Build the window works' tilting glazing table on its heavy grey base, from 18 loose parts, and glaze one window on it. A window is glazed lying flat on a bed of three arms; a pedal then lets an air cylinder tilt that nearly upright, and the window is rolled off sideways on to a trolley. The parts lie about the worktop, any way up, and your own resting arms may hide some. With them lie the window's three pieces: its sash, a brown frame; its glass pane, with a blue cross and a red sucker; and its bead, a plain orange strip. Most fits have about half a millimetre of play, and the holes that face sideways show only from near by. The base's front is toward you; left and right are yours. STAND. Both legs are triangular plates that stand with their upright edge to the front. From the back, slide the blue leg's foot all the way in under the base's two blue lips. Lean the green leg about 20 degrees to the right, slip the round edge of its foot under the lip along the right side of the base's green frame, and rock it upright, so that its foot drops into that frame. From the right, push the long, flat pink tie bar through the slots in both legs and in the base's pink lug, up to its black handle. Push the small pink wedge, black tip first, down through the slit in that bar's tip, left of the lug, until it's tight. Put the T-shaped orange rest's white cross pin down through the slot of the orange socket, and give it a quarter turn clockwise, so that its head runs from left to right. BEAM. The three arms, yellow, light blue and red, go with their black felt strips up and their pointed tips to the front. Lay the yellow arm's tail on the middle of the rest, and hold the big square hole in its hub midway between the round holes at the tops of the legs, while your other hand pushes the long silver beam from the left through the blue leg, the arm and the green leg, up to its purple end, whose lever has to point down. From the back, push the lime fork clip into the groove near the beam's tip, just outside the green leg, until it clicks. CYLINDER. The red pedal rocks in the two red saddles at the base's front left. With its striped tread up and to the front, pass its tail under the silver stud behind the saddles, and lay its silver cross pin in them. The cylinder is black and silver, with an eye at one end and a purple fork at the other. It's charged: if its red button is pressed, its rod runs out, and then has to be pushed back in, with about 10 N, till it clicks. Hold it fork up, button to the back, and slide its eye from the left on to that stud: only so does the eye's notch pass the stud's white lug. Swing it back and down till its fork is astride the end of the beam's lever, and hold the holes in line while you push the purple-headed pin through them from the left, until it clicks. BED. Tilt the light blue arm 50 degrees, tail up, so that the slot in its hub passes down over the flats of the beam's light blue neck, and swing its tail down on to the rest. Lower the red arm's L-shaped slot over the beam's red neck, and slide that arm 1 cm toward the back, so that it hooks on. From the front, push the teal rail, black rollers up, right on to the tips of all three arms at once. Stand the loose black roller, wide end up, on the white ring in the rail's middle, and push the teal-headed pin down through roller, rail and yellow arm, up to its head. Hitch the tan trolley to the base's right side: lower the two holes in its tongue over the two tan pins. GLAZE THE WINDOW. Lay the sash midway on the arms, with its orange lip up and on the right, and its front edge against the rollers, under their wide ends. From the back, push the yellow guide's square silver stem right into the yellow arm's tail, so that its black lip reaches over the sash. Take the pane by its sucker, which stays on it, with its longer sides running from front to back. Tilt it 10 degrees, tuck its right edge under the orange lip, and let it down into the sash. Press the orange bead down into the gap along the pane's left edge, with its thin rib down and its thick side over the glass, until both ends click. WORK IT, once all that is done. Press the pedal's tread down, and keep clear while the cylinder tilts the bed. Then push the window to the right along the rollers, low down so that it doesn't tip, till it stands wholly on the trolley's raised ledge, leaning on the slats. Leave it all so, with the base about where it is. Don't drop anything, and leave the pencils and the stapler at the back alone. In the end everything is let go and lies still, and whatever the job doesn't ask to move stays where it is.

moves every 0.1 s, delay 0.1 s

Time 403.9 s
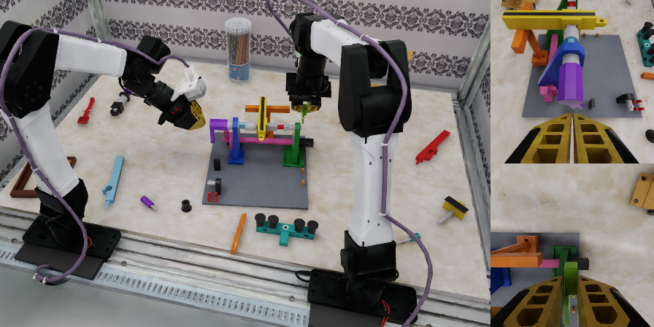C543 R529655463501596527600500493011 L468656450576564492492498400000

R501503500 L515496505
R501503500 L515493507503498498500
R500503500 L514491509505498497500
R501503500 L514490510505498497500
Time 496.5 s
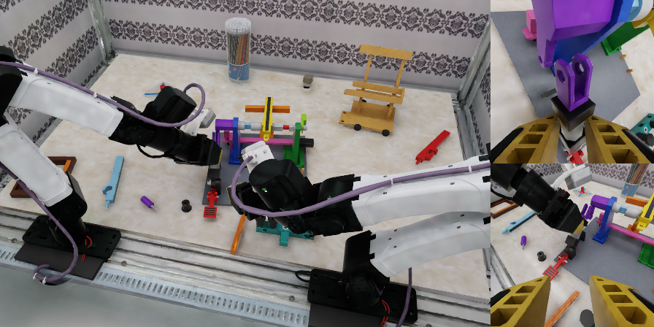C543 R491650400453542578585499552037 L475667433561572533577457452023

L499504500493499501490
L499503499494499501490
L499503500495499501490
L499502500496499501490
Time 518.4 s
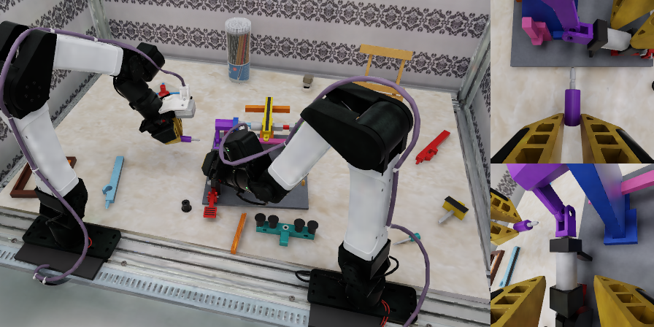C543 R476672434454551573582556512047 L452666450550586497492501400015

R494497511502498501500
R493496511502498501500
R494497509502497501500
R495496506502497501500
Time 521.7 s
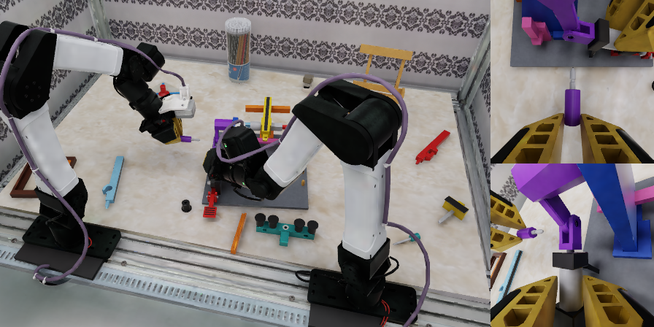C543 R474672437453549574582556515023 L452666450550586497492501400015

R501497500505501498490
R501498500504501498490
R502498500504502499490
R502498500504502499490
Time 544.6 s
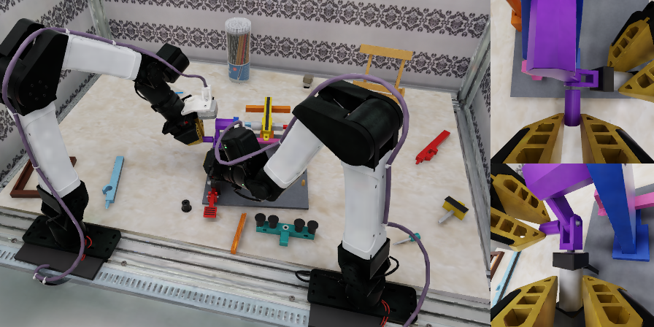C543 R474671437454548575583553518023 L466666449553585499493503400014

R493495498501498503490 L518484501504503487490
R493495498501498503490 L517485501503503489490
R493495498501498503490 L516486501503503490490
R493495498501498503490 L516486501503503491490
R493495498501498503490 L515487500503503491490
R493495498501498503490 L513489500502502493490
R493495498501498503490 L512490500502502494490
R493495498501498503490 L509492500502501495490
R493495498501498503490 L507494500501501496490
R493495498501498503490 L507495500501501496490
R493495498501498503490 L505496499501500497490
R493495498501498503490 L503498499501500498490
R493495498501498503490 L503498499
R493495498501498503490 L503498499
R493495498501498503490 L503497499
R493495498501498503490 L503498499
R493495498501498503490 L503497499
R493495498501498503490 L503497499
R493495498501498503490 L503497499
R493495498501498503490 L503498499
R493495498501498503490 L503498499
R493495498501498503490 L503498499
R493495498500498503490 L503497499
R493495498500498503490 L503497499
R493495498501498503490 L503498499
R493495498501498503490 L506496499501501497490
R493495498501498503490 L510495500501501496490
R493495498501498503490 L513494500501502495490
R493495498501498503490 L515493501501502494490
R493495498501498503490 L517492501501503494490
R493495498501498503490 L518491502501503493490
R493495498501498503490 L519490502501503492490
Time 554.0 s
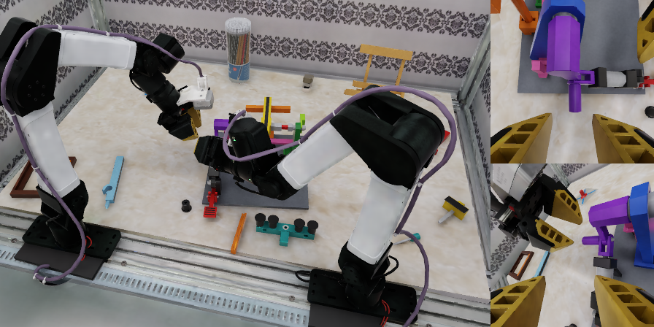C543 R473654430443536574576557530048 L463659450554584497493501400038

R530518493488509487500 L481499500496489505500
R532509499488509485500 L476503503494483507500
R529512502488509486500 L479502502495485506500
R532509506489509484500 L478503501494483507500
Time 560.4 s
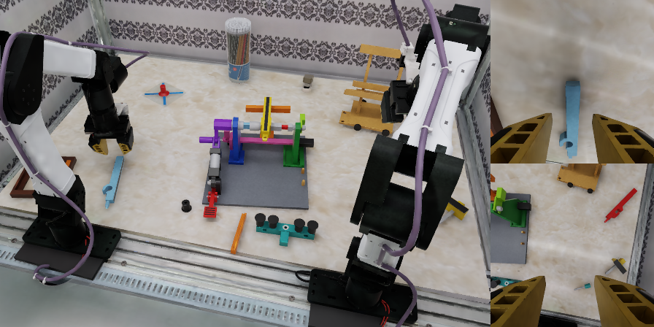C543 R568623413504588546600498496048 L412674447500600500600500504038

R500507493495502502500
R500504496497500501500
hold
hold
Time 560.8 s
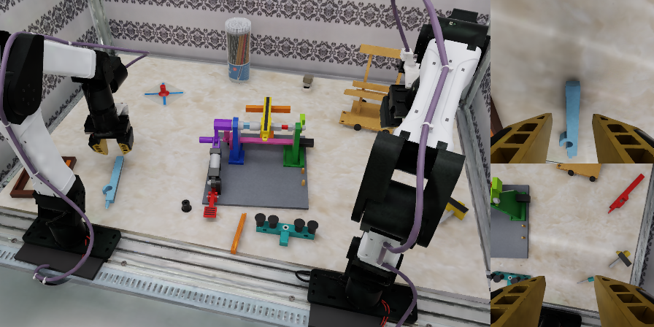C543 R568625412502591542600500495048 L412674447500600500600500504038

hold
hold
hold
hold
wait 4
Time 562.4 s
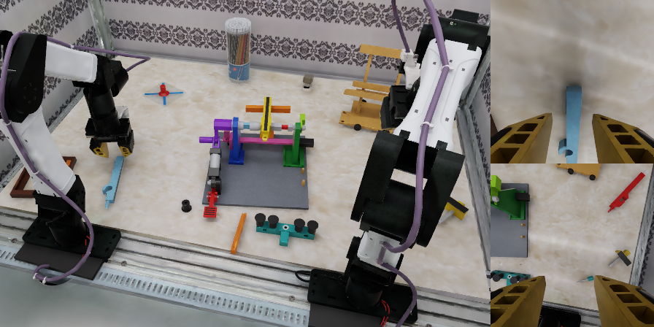C543 R568625411502591542600500495048 L412678447500600501600500505039

L501518501
L500517501
L500518501498501503500
L500518500498501503500
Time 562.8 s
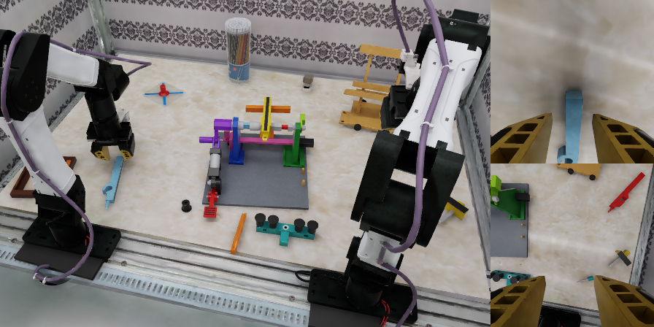C543 R568625411502591542600500495048 L412680447500600502600500505039

L500516500498501503500
L500512500
L500510500
L500510499
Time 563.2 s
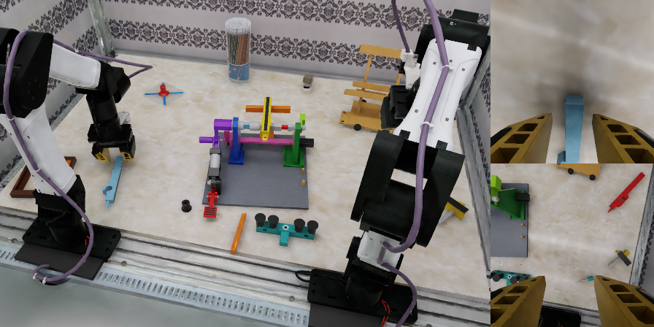C543 R568625411502591542600500495048 L412681448499600501600501505039

L500510499
L500510499
L500509499
L500505499
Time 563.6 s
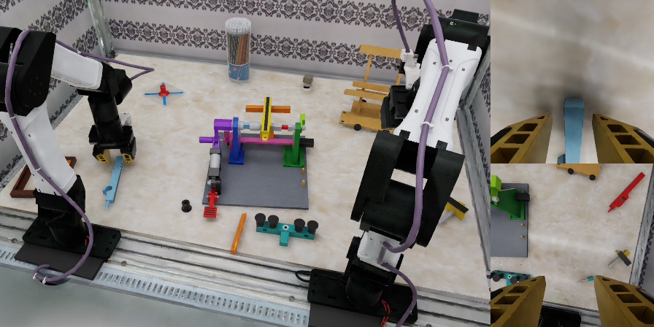C543 R568625411502591542600500495048 L412684447498600500600502504039

L500502500
hold
hold
L500500499500500500461
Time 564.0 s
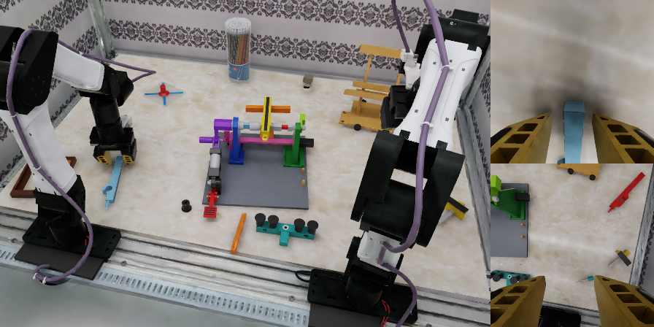C543 R568625411502591542600500495048 L412684448497600500600503504039

L500500499500500499461
L500500499500500499483
L500500500500500499483
L500500500500500499483
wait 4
R497501511502501499500 L501491499
R494503522504502497500 L502481499
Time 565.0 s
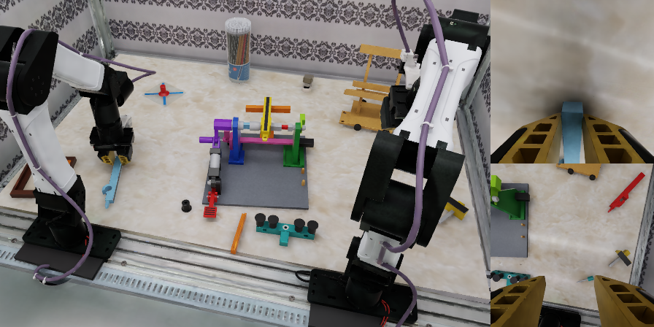C543 R568625412503591542600499495048 L412684447497600500600503504018

R489503535508504497500 L502476499
R487503542511507497500 L502472500
R489503545513510497500 L502469503
R486500545515512499500 L505473505502501498490
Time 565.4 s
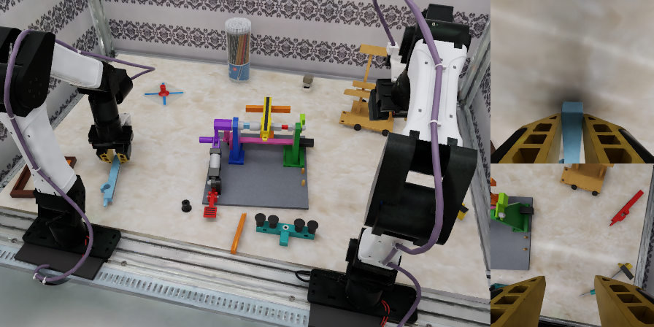C543 R564626421505587548600496495048 L411681447497600499600503504018

R482497544517512501500 L509477506502502497490
R479495543518512502500 L511480507502503496490
R485495534515510502500 L511481507502503496490
R481496530514509504500 L518479511503504494490
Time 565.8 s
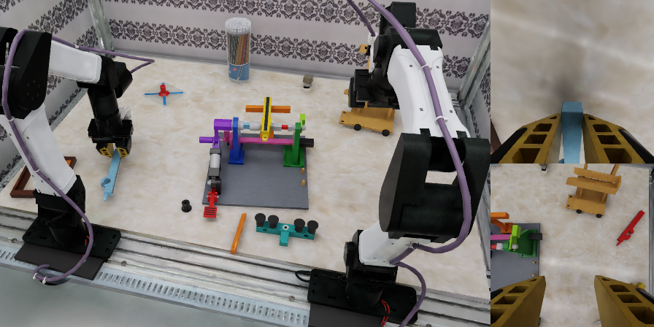C543 R555626434509579561599498488048 L413678449498600501600502504018

R475497528514508505500 L525477515504506492490
R466497529515506506500 L531475518506508490490
R475498523512506505500 L526479514504506491490
R475496521513506507500 L529479515504507490490
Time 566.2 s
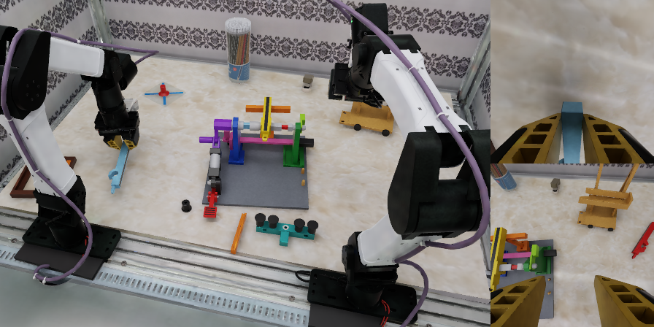C543 R546625441507573569599504486048 L419674453505600505600495499018

R471495520514506508500 L534476519505509488490
R461495520515505509500 L542472523507511486490
R471495516512505508500 L534478518505509488490
R471494514512505509500 L535478516505509488490
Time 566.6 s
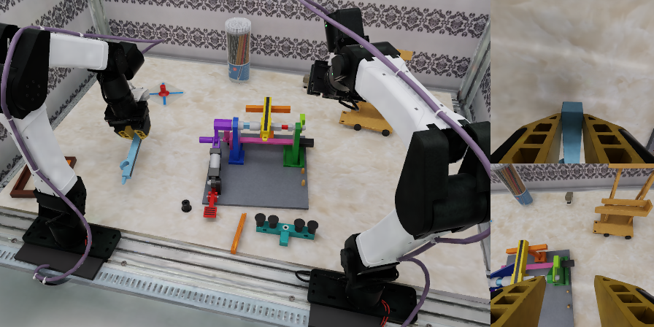C543 R535625445503565576598512486048 L428669457515598509599486491018

R468493512513505511500 L537476517506510488490
R459494511513504513500 L544471520507511486490
R469495509511503511500 L536474517506509488490
R470494507510504511500 L537473516506510488490
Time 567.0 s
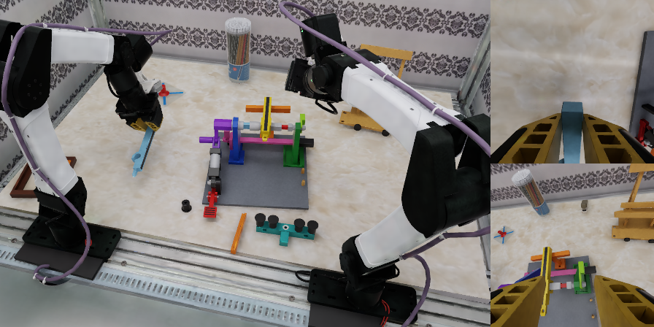C543 R523623447497558581597523487048 L436664460525596511596477483018

R467494503511503512500 L540472516507511487490
R457495501511502514500 L546467517508512485490
R459497498510501514500 L549463516509513484490
R464496498509502514500 L550461515509513484490
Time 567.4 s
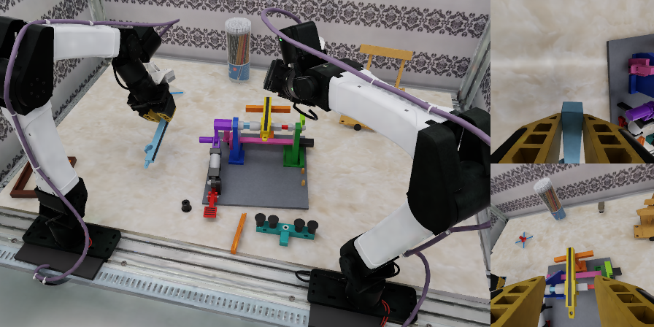C543 R511623446490551585594534491048 L446659462534593512592469474018

R467495496508502513500 L550461514509514484490
R472495496507502512500 L550461512509514483490
R476497495506502511500 L549460510509514483490
R480498496505502510500 L548459508509514483490
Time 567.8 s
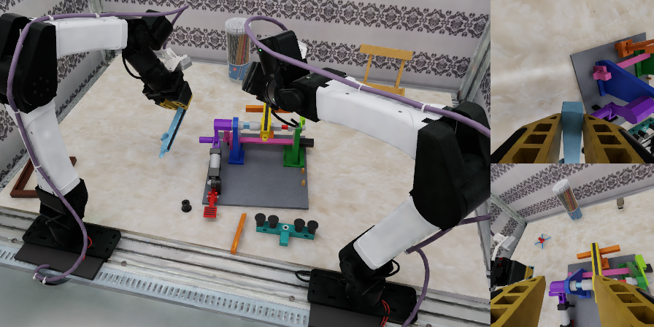C543 R501622444483545587590544495048 L457651464546588512584461463018

R482499496505502509500 L549456507509514482490
R484499496504501509500 L550455505509515482490
R486500495504501508500 L548456503509515483490
R487499496503501507500 L548454501509515483490
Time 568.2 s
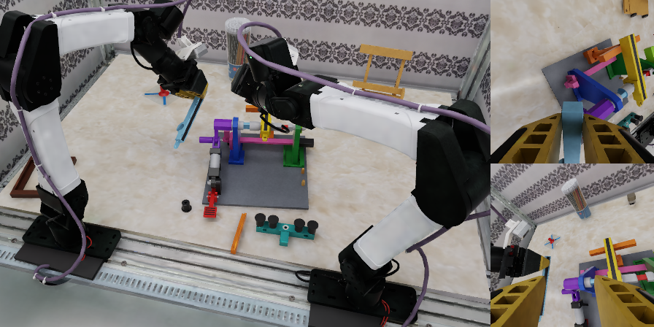C543 R496622443479542588586550496048 L469643464557581510574454452018

R488499496503501506500 L547453498509515482490
R490499497503502505500 L544455498509514483490
R491500497503502505500 L543454496509515483490
R491501496502501505500 L542454495509515483490
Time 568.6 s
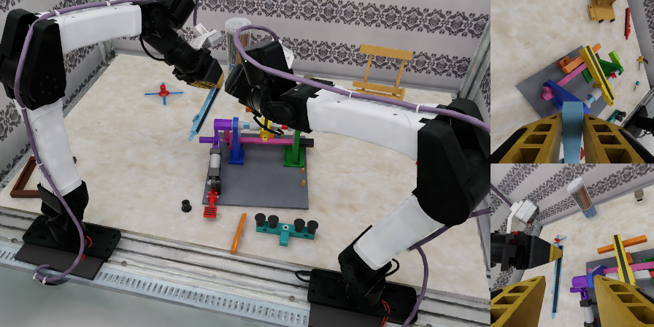C543 R493621442477539589584554498048 L479634462567574506563449442018

R494502497502501504500 L535460497509512485490
R496501498502501503500 L531462496508511486490
R498502499 L529463497508511487490
R498501499 L526464499508509487490
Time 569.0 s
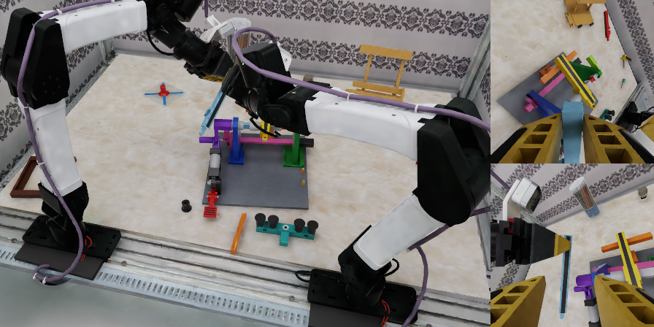C543 R492621441476538589583556498048 L485629460572570503555446436018

R498502499 L525466498507509488490
R498502498 L522469497507509489490
R498501499 L522468497507508489490
R499500500 L520470497506508489490
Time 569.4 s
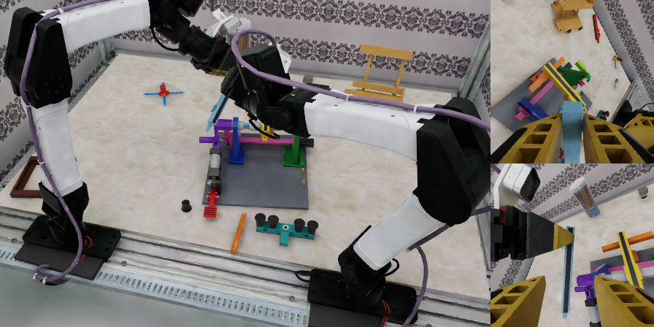C543 R491621441476538590583556498048 L489625459575566501549445432018

L519471498506507489490
L519470499507507489490
L519470499507507489490
L520469498507508489490
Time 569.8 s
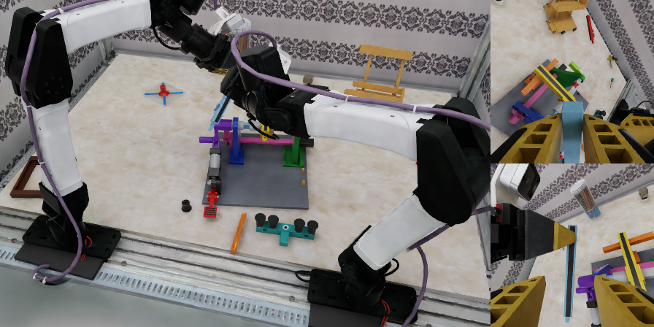C543 R491621441477536590582557498048 L491624457577564499546444431018

L518471499507507490490
L516474500506506491490
L514476501506505492490
L513477502506505492490
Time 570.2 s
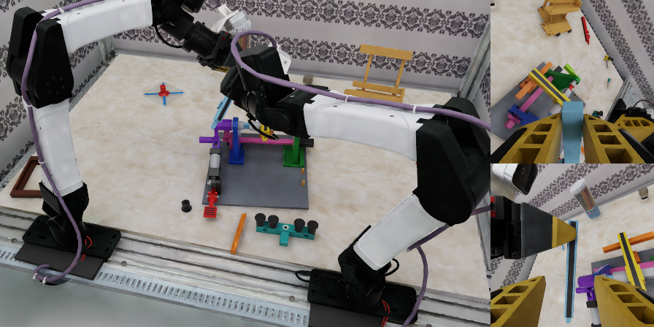C543 R491621441477537590582557498048 L492622457578563498543444430018

L513477501506505492490
L512478501506505492490
L510480501505504493490
L507487501503503495490
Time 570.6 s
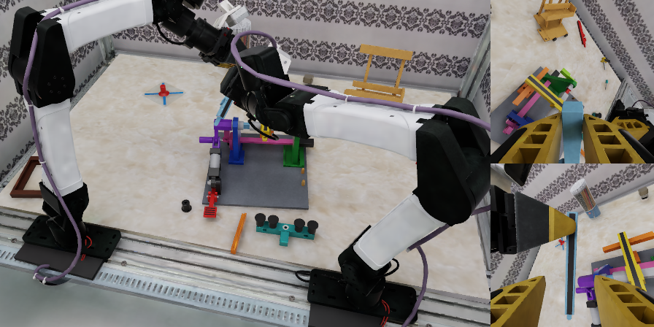C543 R491621441477537590582557498048 L495618457581559498539445426018

L504493501502501497490
L502499500
hold
L499502500
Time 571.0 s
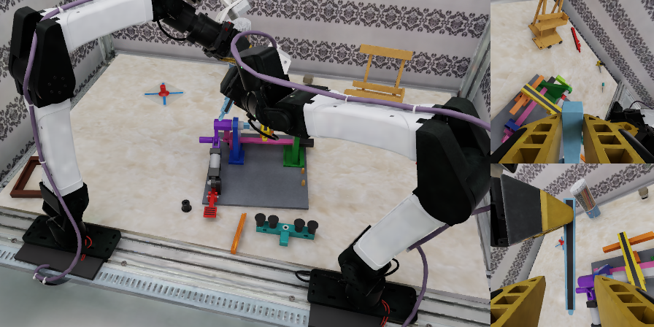C543 R491621441477537590582557498048 L496616457583556498536445424018

L499503500
L498503500
L498503500
L498503500
L498503500
L498503500
L499503500
L499502500
hold
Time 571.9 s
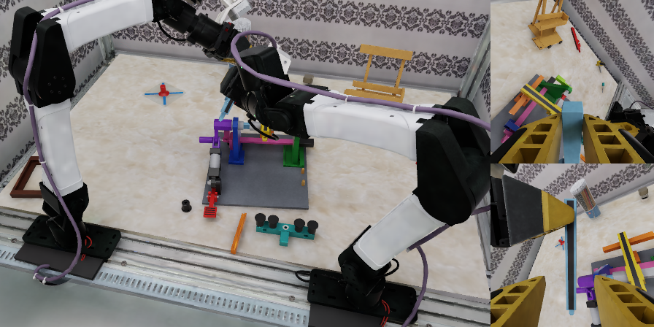C543 R491621441477537590582557498048 L496616457582557498536445425018

hold
R499503506
R497505512
R497504512
R496499514
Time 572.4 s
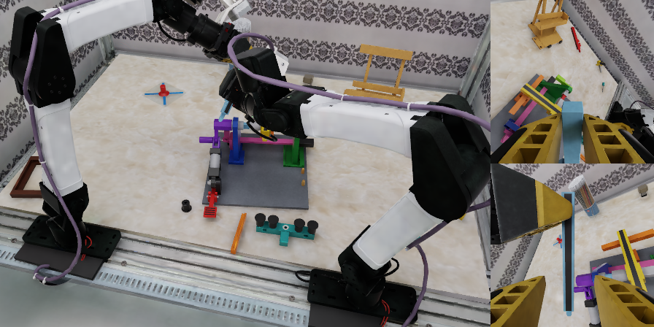C543 R490625442478540589584555496048 L496616457582557498536445425018

R497492515503499503500
R496490516504499503500
R496489515504499503500
R495487514505499503500
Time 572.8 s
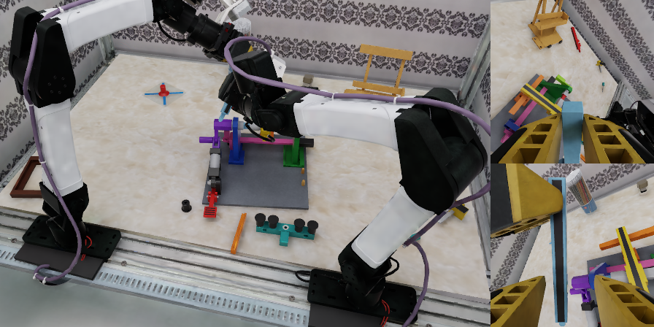C543 R490628445478541588584555495048 L496616457582557498536445425018

R496485514505499503500
R496484515505499503500
R496484515505499503500
R496482513505499503500
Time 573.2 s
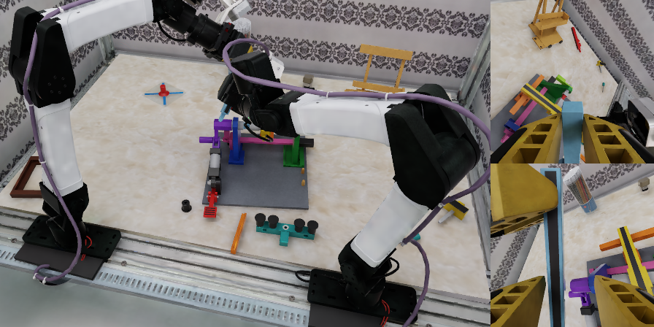C543 R490630447478542588584554495048 L496616457582557498536445425018

R495479511505499503500
R496477509506499503500
R496476509506499503500
R497478508505499503500
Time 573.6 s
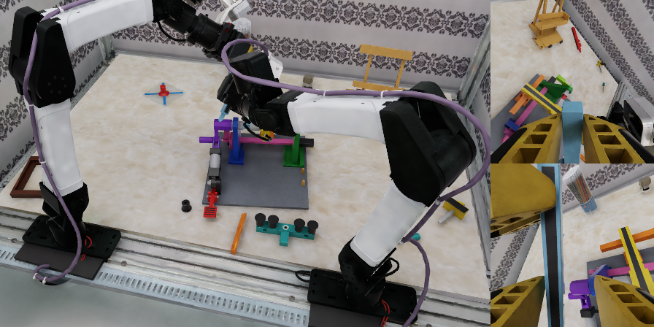C543 R489630448478542588584554495048 L496616457582557498536445425018

R497479508505499503500
R498482507505500503500
R499489504503500502500
R499496501
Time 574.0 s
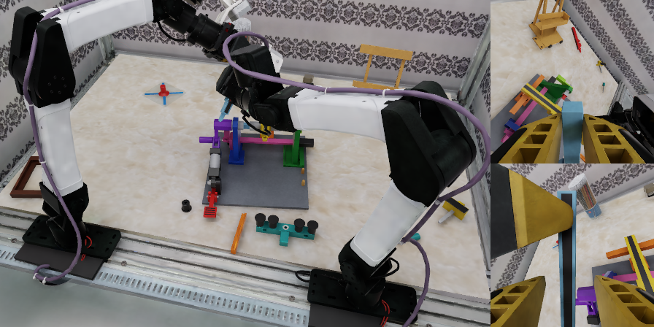C543 R489625450477537590582557498048 L496616457582557498536445425018

R500498501
hold
hold
R500500500500500500460
